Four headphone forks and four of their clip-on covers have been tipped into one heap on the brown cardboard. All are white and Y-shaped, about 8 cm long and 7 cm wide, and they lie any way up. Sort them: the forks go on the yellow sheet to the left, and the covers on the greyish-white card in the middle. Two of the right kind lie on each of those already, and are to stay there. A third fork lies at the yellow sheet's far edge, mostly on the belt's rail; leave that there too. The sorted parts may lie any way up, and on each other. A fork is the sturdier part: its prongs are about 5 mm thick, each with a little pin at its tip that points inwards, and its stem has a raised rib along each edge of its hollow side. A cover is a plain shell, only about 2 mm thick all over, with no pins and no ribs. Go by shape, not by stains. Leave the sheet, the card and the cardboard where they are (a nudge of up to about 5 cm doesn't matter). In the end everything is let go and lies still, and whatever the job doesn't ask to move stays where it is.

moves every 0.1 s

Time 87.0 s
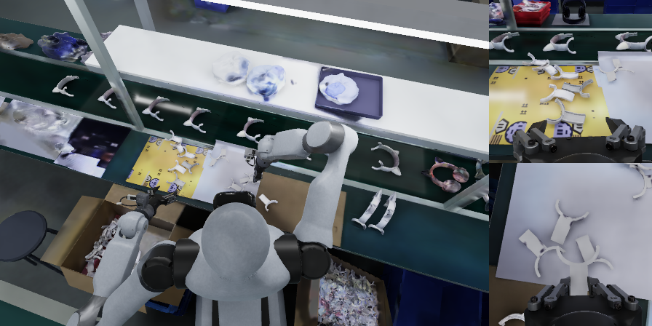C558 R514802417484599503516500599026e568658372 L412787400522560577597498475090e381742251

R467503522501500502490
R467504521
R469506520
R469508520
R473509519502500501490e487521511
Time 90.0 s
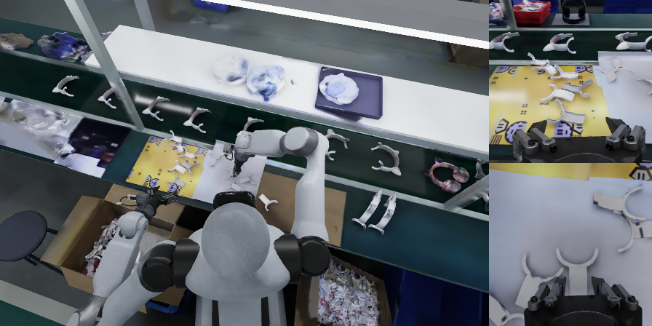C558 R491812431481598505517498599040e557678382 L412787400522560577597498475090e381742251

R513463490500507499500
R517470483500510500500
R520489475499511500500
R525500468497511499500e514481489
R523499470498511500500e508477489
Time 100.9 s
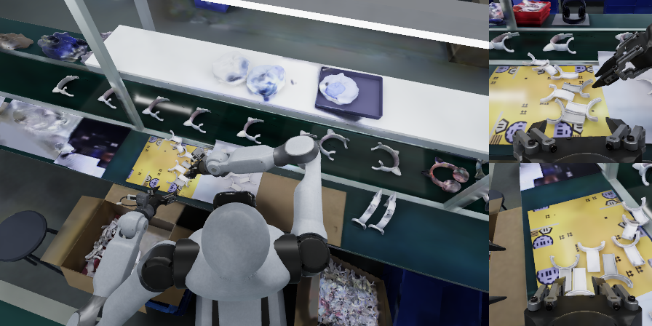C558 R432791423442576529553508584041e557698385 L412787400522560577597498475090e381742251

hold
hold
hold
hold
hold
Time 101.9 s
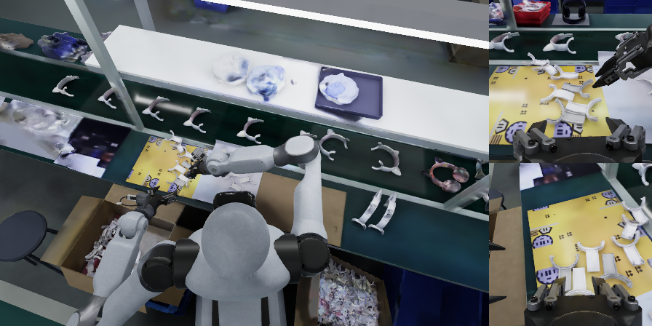C558 R432791423442576529553508585041e557698385 L412787400522560577597498475090e381742251

done
